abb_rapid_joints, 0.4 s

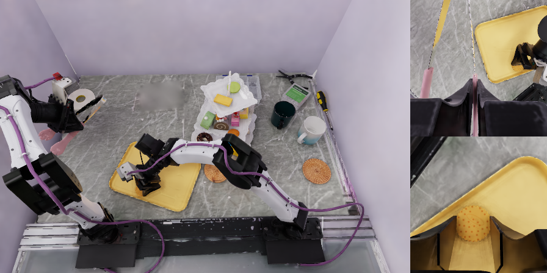R joints 63 137 101 -23 -44 -49, 155 218 22, -45 65 -62, 82 57 0, 48. L joints 33 89 94 -86 43 63, 279 376 257, 46 -52 -72, -60 -78 18, 5. Camera -192 7 941, 52 -3 -85, -3 -100 2
T_ROB_R: MoveAbsJ [63.1,136.6,100.5,-22.5,-43.8,-48.8], vmax, fine, tool0;
T_ROB_R: g_MoveTo 47.6;
T_ROB_L: MoveAbsJ [33.1,89.2,93.7,-86.4,43.4,63.2], vmax, fine, tool0;
T_ROB_L: g_MoveTo 5.2;

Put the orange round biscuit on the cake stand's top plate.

T_ROB_R: MoveAbsJ [62.7,132.8,104.4,-28.4,-44.0,-49.0], vmax, fine, tool0;
T_ROB_R: g_MoveTo 4.2;
T_ROB_L: g_MoveTo 0.0;
